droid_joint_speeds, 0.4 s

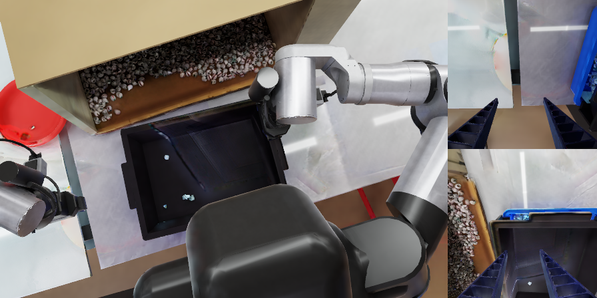R joints -74 -66 57 -123 -84 87 77, 321 -151 188, 7 1 -100, -100 5 -7, 50. L joints -44 103 -50 -127 91 69 48, 247 348 155, 0 0 -100, -1 -100 0, 69. Camera 134 1 1095, 16 -5 -99, -29 -96 0

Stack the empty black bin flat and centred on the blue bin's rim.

done
